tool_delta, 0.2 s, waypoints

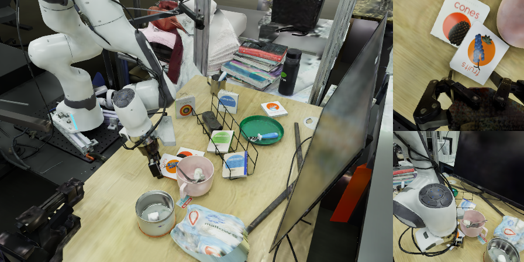R -135 830 764, 24 97 7, 17 3 -98, 89. Camera 832, 0 65 76, 100 0 0

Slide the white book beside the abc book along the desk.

R505489502497499500500
